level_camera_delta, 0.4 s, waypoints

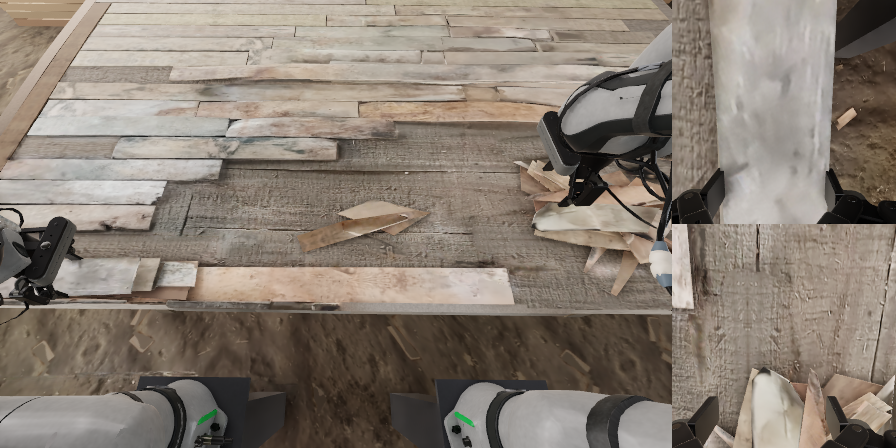R 480 553 375, 7 100 0, -3 0 100, 90. L -582 656 202, -1 100 -3, 3 -3 -100, 80. Camera 706, 0 89 46, 100 0 0

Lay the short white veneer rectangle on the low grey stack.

R500500500500500500499 L493505504500501502488
